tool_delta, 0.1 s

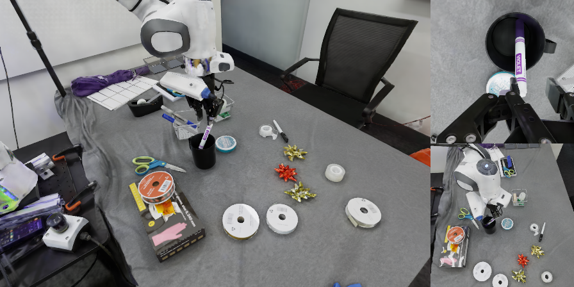R -55 456 619, -2 100 1, -79 -2 61, 38. Camera 618, -3 67 74, 100 5 0

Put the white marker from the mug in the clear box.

R493493517501500500499
